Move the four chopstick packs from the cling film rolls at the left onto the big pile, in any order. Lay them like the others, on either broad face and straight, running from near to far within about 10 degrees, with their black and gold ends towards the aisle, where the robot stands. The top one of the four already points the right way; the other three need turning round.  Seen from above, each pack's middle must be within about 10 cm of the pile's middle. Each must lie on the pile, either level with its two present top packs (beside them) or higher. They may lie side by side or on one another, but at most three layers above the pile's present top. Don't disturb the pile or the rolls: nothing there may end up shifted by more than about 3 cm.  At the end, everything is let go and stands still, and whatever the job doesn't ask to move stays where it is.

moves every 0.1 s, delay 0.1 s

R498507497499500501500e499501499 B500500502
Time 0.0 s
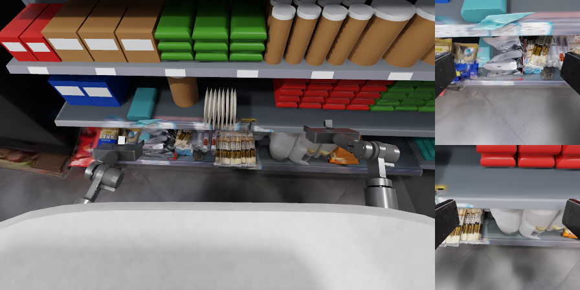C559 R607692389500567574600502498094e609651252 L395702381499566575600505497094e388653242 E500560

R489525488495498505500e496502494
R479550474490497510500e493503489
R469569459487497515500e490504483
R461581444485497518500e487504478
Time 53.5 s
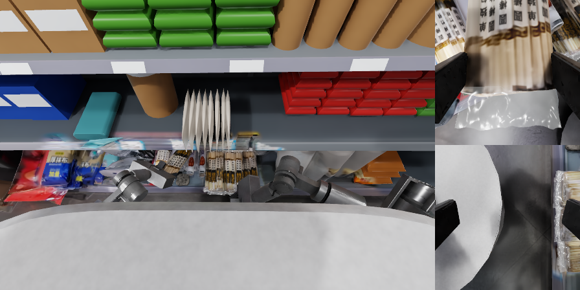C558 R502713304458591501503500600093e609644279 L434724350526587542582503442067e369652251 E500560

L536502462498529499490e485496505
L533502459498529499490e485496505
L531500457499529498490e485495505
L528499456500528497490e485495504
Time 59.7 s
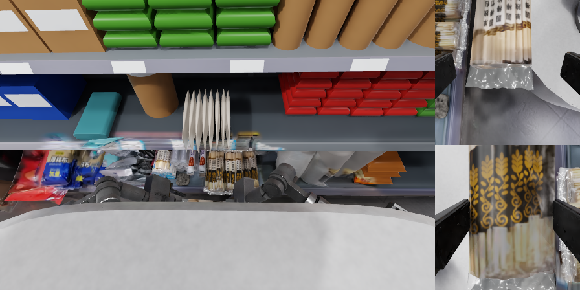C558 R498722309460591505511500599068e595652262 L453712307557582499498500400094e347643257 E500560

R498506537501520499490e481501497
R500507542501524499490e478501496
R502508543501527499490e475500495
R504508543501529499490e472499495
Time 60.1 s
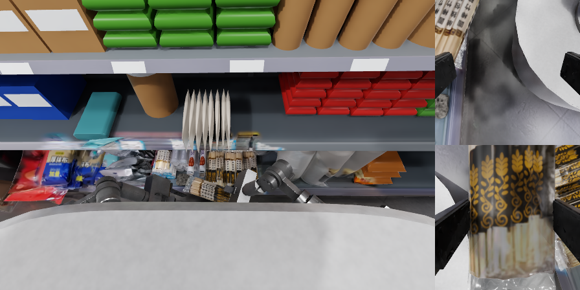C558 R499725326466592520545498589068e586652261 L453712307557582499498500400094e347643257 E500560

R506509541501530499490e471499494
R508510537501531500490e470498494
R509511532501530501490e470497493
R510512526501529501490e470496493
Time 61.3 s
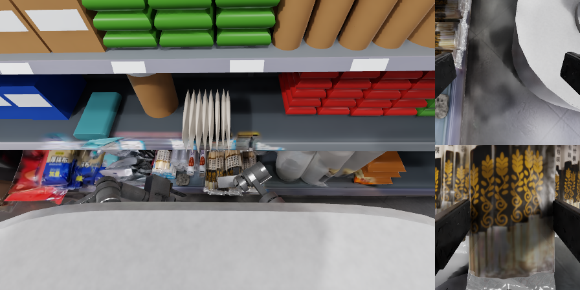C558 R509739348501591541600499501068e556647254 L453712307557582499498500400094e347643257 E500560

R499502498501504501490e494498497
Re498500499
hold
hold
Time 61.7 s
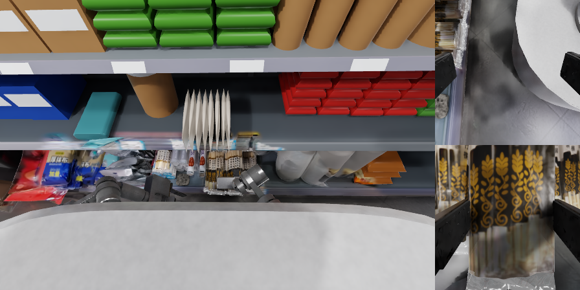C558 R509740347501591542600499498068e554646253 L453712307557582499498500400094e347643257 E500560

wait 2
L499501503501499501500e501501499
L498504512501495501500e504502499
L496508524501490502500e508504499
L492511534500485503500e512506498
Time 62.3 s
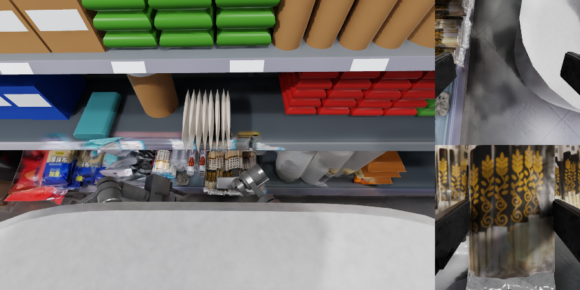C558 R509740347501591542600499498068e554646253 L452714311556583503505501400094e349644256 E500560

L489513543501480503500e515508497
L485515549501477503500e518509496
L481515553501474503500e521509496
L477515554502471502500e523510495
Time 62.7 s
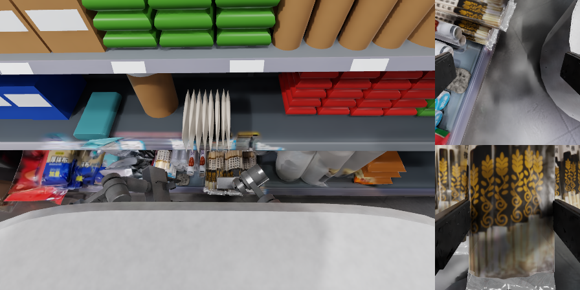C558 R509740347501591542600499498068e554646253 L446720331548585522539502408094e356648255 E500560

L473516552502471501500e524510494
L471516548502470501500e527509494
L469515544502470500500e528509495
L468515538502471499500e528508495
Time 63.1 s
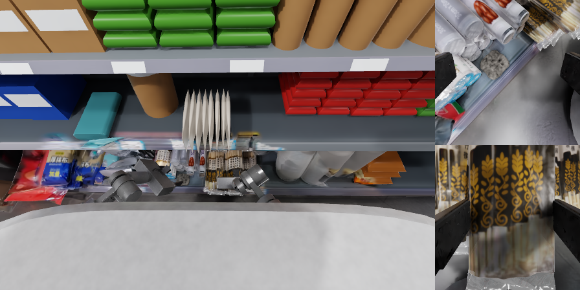C558 R509740347501591542600499498068e554646253 L434727353532585542575505434094e367651252 E500560

L468515531501472499500e528507495
L470514524501473499500e528506495
L473514518502475498500e526505495
L477514513502479498500e524504495
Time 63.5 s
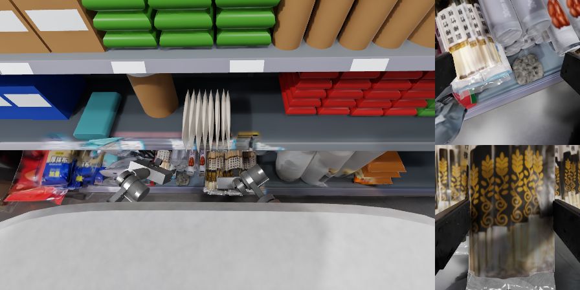C558 R509740347501591542600499498068e554646253 L421733364514583554595503470094e378654250 E500560

L481513508501482498500e522503496
L485511505501484498500e519502497
L488509503501488498500e516502497
L492506501501492499500e512501497
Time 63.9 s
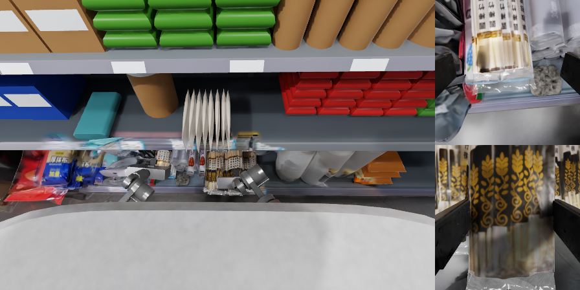C558 R509740347501591542600499498068e554646253 L414738366504582557600501493094e385655248 E500560

L496504500501495499500e507501498
L499502500e502500500
hold
hold
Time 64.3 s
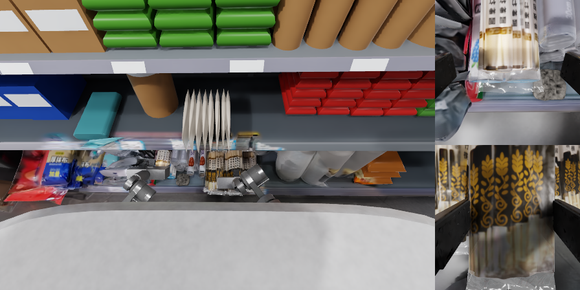C558 R509740347501591542600499498068e554646253 L413739366502582557600500497094e388655248 E500560

hold
hold
R500503502 L500504503500500500493
R500506502 L500507505500500500493
R500507502 L500507506
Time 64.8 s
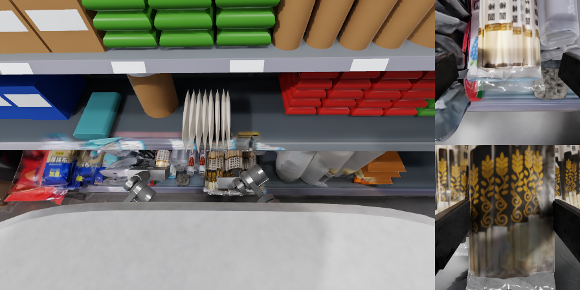C558 R509741347501591542600500498068e554646254 L413741366502582557600500497088e388655248 E500560

R500506502 L501506506
R500505503e507501511 L501506505
R500504502e508501511 L500504505
R501503503 L500504504
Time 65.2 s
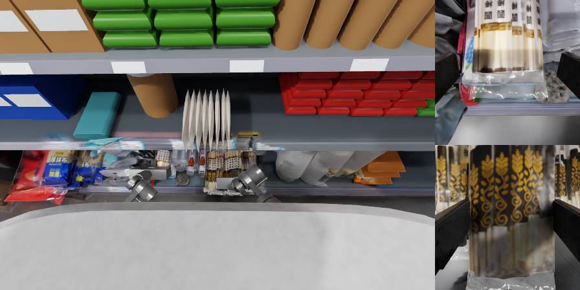C558 R508743348501591542600500498068e555646256 L413743368502582557600500497087e389655251 E500560

R501503502 L500504503
R500503501 L500504503
R500503501 L500503504
R500503501e505500509 L500503503
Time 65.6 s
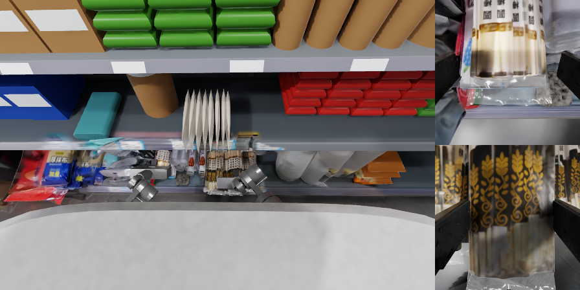C558 R509745348501591542600499498068e556646258 L413745370502582557600500497087e390654252 E500560

R500503501e506500510 L500503503
R501503502 L500503503
R501503501 L500503503
R501502501 L500503502
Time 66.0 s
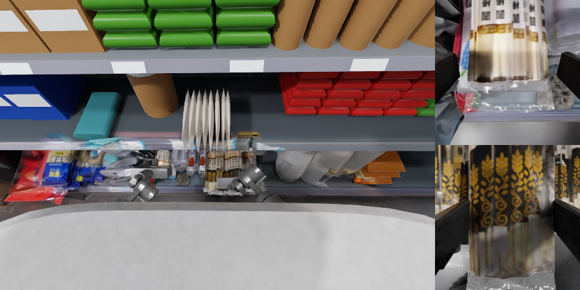C558 R509746349501591542600499498068e557646260 L413746371502582557600500497087e390654254 E500560

R500502501 L500502502
R500503501 L500502503
R500503501e503499508 L500503503
R500503501e504499509 L500503503
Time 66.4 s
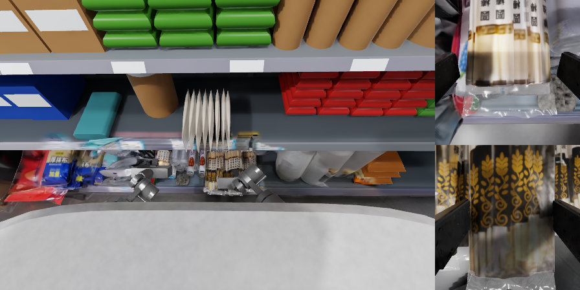C558 R509747349501591542600500498068e557646261 L413747372502582557600500497087e390654255 E500560

R500502502 L500503503
R500502501 L500502502
hold
hold
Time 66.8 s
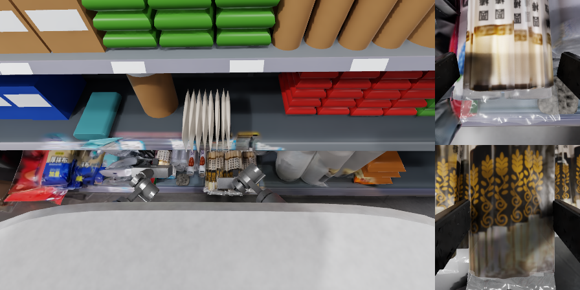C558 R509748349501591542600499498068e558646263 L413748372502582557600500497087e391654256 E500560

hold
hold
R500500500500500500514 L501500500500500500460
R501500500500500500514 L500500500500500500460
R500500500500500500507 L500500500500500500478
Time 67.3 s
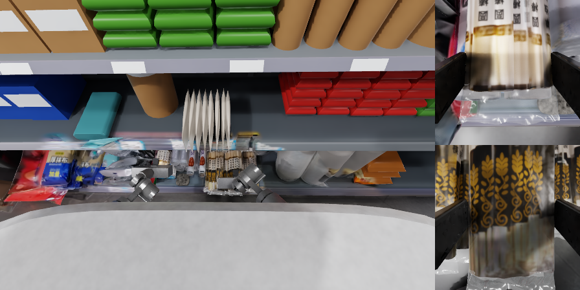C558 R509748349501591542600499498081e558646263 L413748372502582557600500497068e391654256 E500560

L500500500500500500480
L500500500500500500480
L500500500500500500480
R500490497 L500482496
R500479493 L500464491
R501477489 L499458487
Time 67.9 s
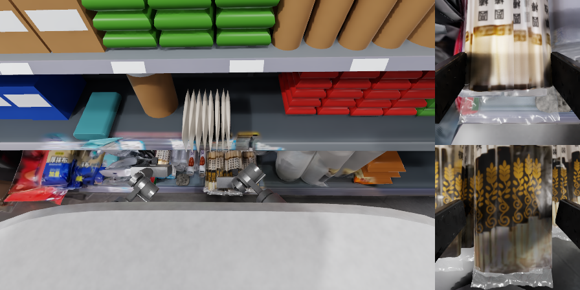C558 R508743349501590543600500498081e559647260 L413740371501582558600500498067e389654253 E500560

R501477486 L499459483
R501477484499501500512 L499459480
R501477483499501500512e510506490 L499458479
R500487490e509504497 L499477487
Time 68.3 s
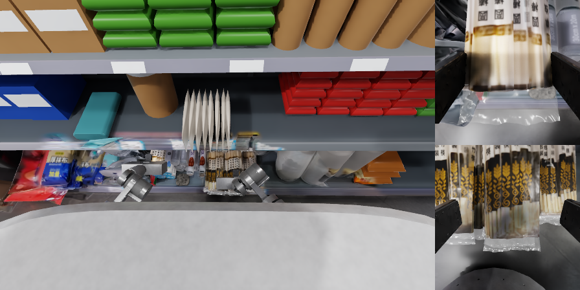C558 R508732343501591542600500497093e561649255 L412721365501582558600500498067e386655245 E500560

R500497497 L500495496
hold
hold
hold
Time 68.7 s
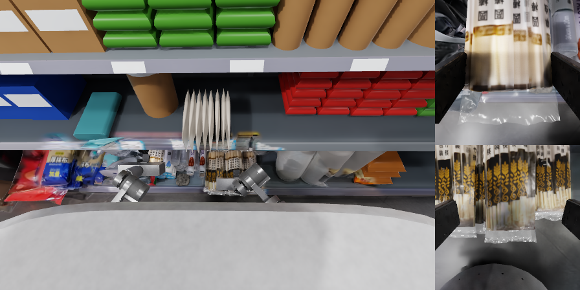C558 R509732342502591542600500497093e564650254 L412721363501582557600500498067e385655243 E500560

hold
R499500501500498500500e502500501
R497497503501494500500e506501504
R494492504501489500500e512502508
R491488505501484500500e518502514
R489485504501480500500e523502518
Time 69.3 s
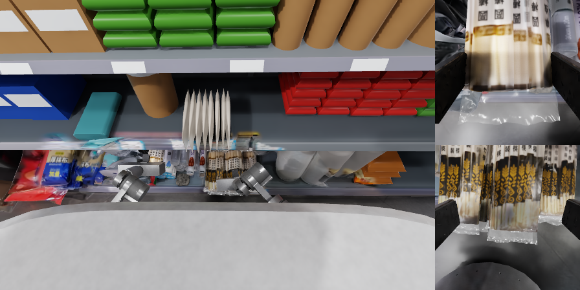C558 R506729343495590542599500512093e568650257 L412721363501582557600500498067e385655243 E500560

R488484501501475499500e528502520
R487483495501471499500e532500521
R488483487501468499500e535499522
R491484479501466499500e537498522
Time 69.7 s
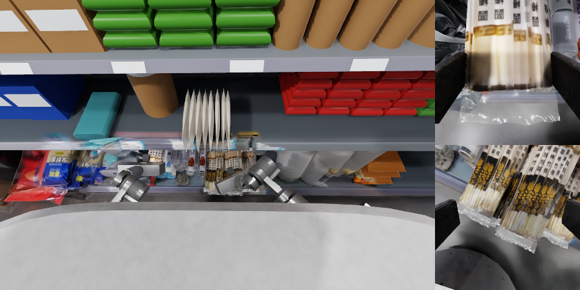C558 R500722340479590538585498552093e581650265 L412721363501582557600500498067e385655243 E500560

R494486472501465499500e538496522
R498488465500465499500e538494522
R503489460500466499500e536492521
R507491457499468499500e534491519
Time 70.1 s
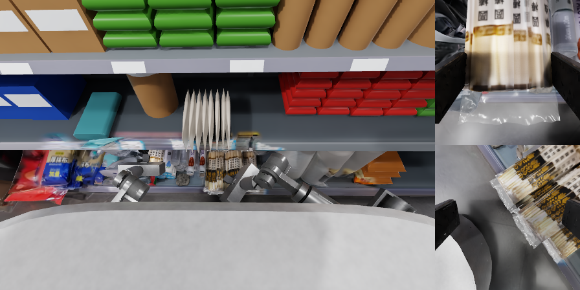C558 R497716326464590523548497588093e596648273 L412721363501582557600500498067e385655243 E500560

R510493456499470499500e531491516
R512494460499474500500e527491513
R513495465498479500500e523492510
R511496474498484500500e516494508
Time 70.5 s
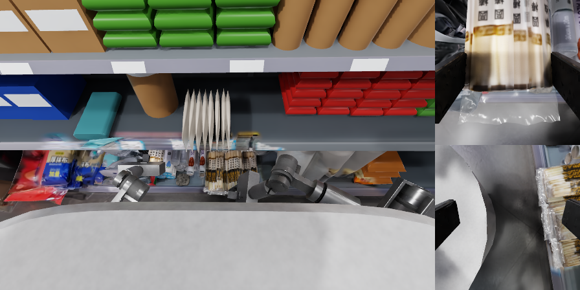C558 R501713308459591505511499599093e607645278 L412721363501582557600500498067e385655243 E500560

R507498485499491500500e509496505
R503500494500497500500e504498502
hold
hold
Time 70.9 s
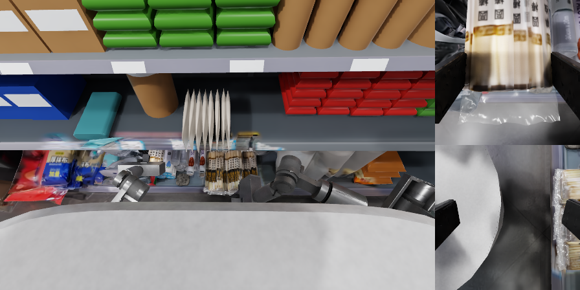C558 R503713304459591501503500600093e610644279 L412721363501582557600500498067e385655243 E500560

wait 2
L502500500499501501490e500500501
L508501498499505501490e497500503
L517501496499511501490e492500503
L525502493498516501490e488499504
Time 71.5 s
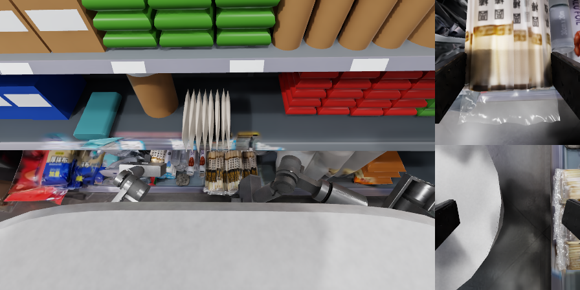C558 R503713304459591501503500600093e610643279 L416721361505583556599501489068e383655244 E500560

L531502489498521501490e485498506
L536502485498525501490e482498507
L539503479498528501490e481497508
L541503473498530501490e479496509
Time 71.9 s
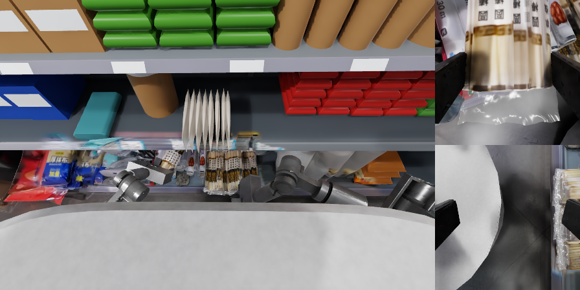C558 R503713304459591501503500600093e610643279 L431722355523585548589502454068e376654247 E500560

L541503466498531501490e478495510
L540502461499532501490e478495510
L537502456499533500490e478494510
L533501453499532499490e478494509
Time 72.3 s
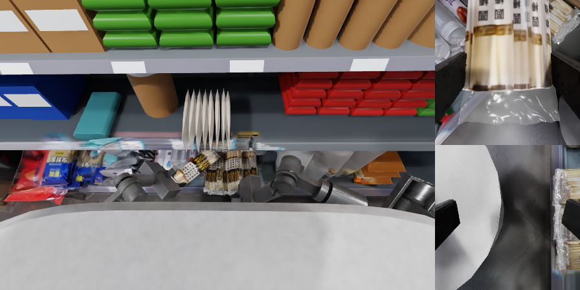C558 R503713304459591501503500600093e610643279 L448723338541586531557502418068e368652251 E500560

L528500451499530498490e479493508
L523499450499528497490e480493507
L518498453500525497490e482493506
L513498458500521497490e485494506
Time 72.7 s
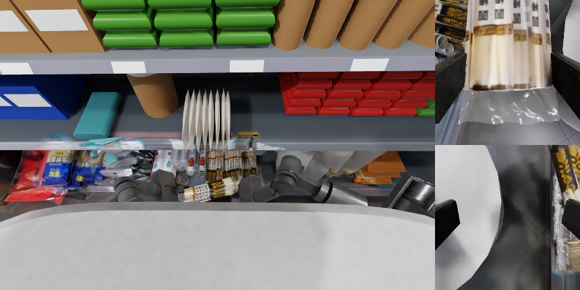C558 R503713304459591501503500600093e610643279 L458722317553584510517501402068e360649254 E500560

L509498465499517497490e488495505
L506498474499513497490e492496504
L503499485500507498490e495498502
L501500494e498499501
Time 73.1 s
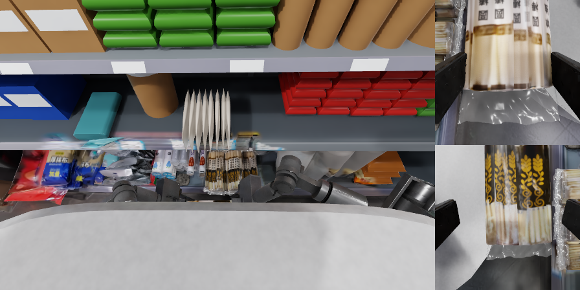C558 R503713304459591501503500600093e610643279 L461721306558582499498500400068e356648256 E500560

hold
hold
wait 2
R498503501
R496506501
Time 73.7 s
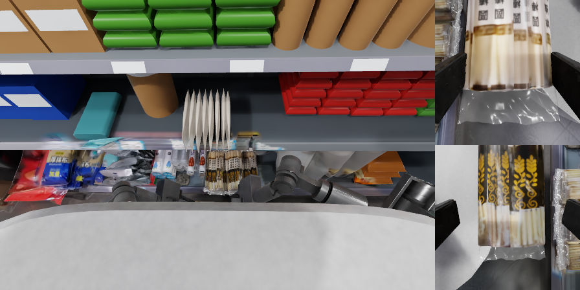C558 R503713305459591501503500600093e610644278 L461721306558582499498500400068e356647256 E500560

R496507500e490510482
R496506500e488513476
R497506497
R497505499
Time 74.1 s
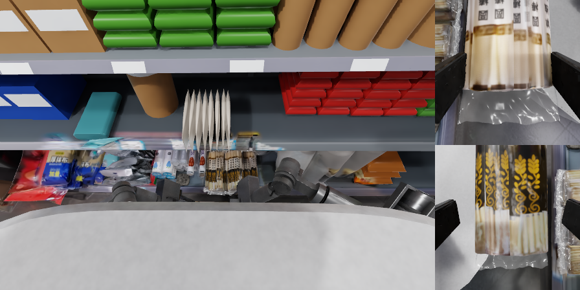C558 R501716304459591501503500600093e606647273 L461721306558582499498500400068e356647256 E500560

R497504500e490508483
R498504500e488510479
R498505498
R498504499
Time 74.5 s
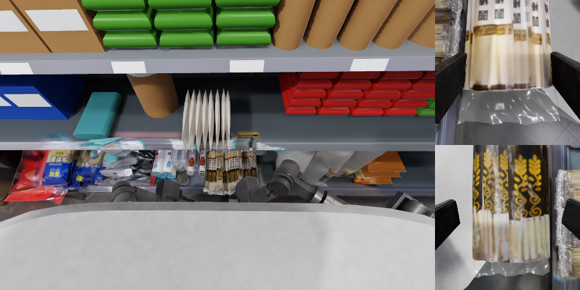C558 R501718304459591501503500600093e603649268 L461721306558582499498500400068e356647256 E500560

R497503500
R498503500e492505489
R498504500e491505487
R497504498
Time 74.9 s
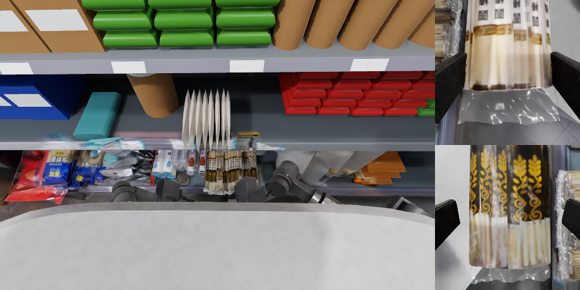C558 R500719305458591501503500600093e601650266 L461721306558582499498500400068e356647256 E500560

R498503499
R498503500
R498504500
R498504500e494503493
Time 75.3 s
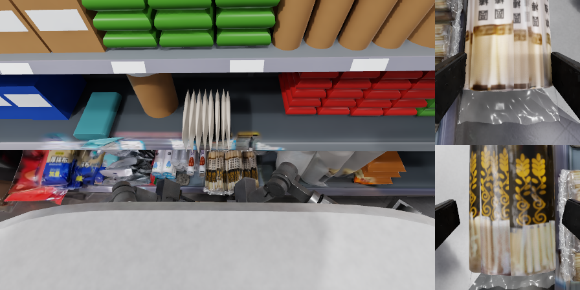C558 R499720305459591501503500600093e600651264 L461721306558582499498500400068e356647256 E500560

R499503500e494503492
R499501499500500500460
R500501500500500500460
R500500501500500500472
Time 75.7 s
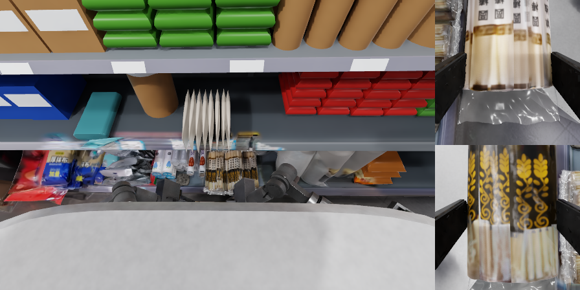C558 R498721305459591502503499600068e598651263 L461721306558582499497500400068e356647256 E500560

R500500500500500500480
R500500500500500500480
R500500500500500500480
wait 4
L500500500500500500527
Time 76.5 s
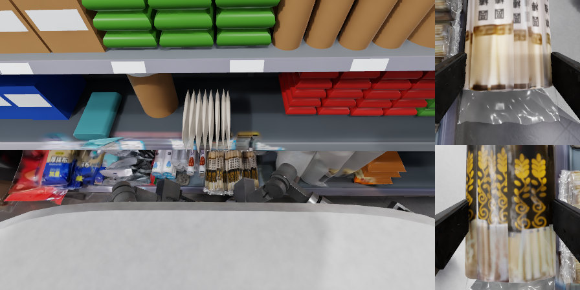C558 R498721305459591502503500600068e598651263 L461721306558582499498500400068e356647256 E500560

L500500500500500500527
L500500500500501500515
hold
hold
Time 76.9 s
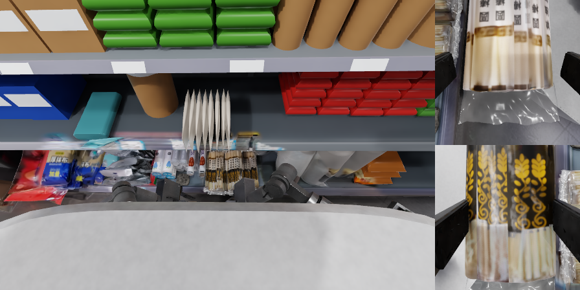C558 R498721305459591502503500600068e598651263 L461721306558582499498500400094e354647256 E500560

hold
L485483500
L470466500
L478478501
L493495500
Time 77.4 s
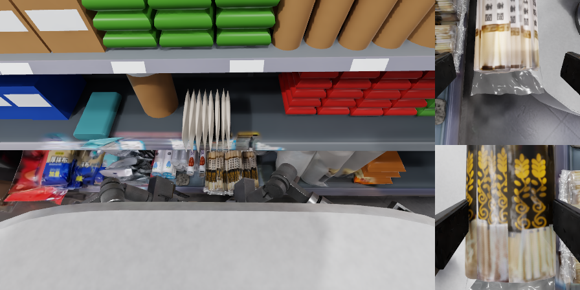C558 R498721305459591501503500600068e598652263 L453712307557582499497501400094e349644257 E500560

hold
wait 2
R499501503500502500490e498500500
R498502512500506499490e494501499
R497503523501512499490e488501498
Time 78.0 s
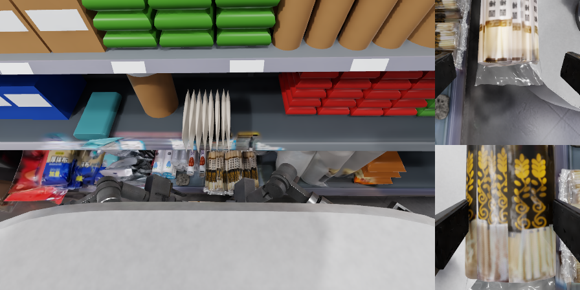C558 R499721307460591503507500600068e596652263 L453712307558582499497500400094e347643257 E500560

R496503533501519499490e483501496
R497504540501524499490e478501495
R498505544501527499490e474501495
R501506546501530499490e471500494
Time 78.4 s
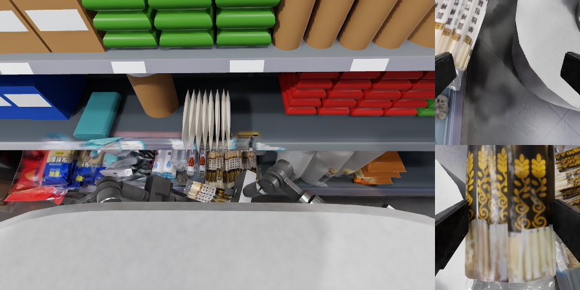C558 R498723323465592517540498592068e588652261 L453712307558582499497500400094e347643257 E500560

R503506545501532500490e468499492
R506507541501533500490e467498491
R509508535501533500490e466497491
R510509529501532501490e466496490
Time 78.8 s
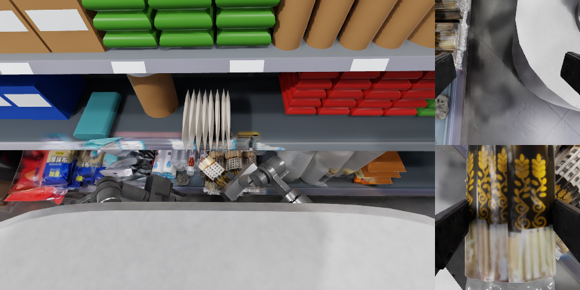C558 R502727341478592534579496561068e575651258 L453712307558582499497500400094e347643257 E500560

R511510522500531501490e467495490
R510510515500529501490e469494491
R508510509501525501490e472493491
R507510504501521501490e475493490
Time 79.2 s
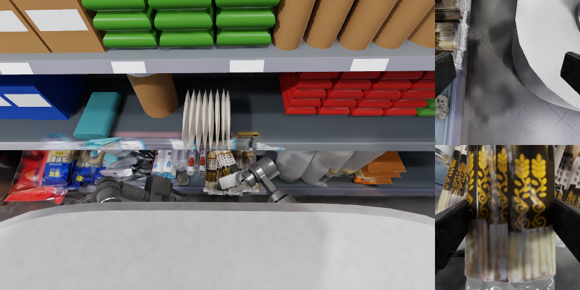C558 R507731348493591541598497521068e562649255 L453712307558582499497500400094e347643257 E500560

R505509500500518501490e478493492
R503507498500515501490e482494494
R501505498500510501490e487496495
R500503499500505501490e492497497
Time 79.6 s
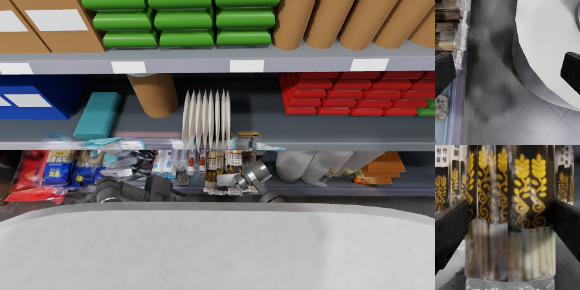C558 R509734348501591542600499499068e555647253 L453712307558582499497500400094e347643257 E500560

Re497499499
hold
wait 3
R500503501
R500506502
